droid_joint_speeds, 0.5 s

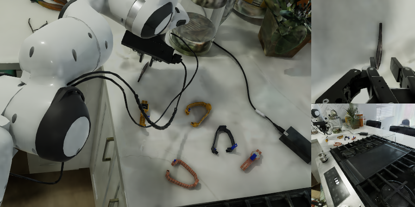R joints 25 48 -17 -59 16 114 -13, 776 205 52, 12 4 -99, -35 94 0, 30. Camera 75 -217 869, 56 28 -78, 64 -74 20

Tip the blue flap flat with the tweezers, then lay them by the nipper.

[0.01, 0.00, -0.02, 0.00, 0.01, 0.00, -0.01, 0.66]
